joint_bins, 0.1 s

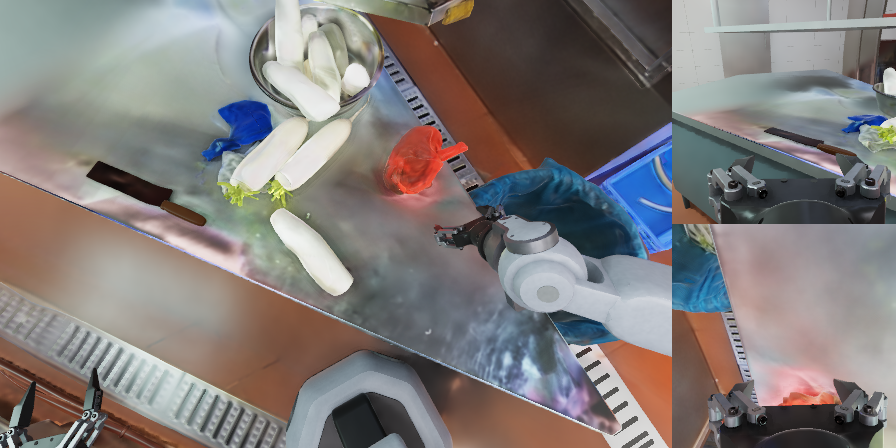R joints -159 5 116 137 -55 33 -68, 370 -387 91, 48 -21 -85, 11 98 -18, 89. L joints 99 -62 -73 -135 -41 35 22, 420 330 197, 93 -26 -27, -27 -96 1, 90. Camera 282 -60 770, 27 -14 -95, -47 -88 0

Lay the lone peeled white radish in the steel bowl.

130 115 130 127 139 123 115 255 128 128 128 128 128 128 128 255
